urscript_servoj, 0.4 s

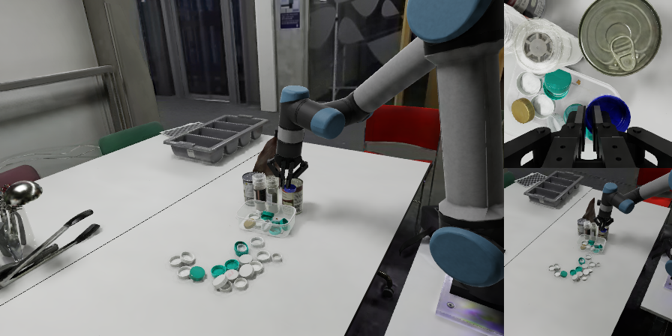R joints -198 -76 116 -139 -89 40, 553 -36 146, 14 -2 -99, -84 -53 -11, 6. Camera 69 754 617, 56 -72 -41, -80 -59 -6
servoj([-3.4618, -1.3231, 2.0284, -2.4184, -1.5471, 0.6982])
rq_move(237)

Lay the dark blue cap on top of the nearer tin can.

servoj([-3.4622, -1.3334, 2.0298, -2.4193, -1.5467, 0.6972])
rq_move(255)
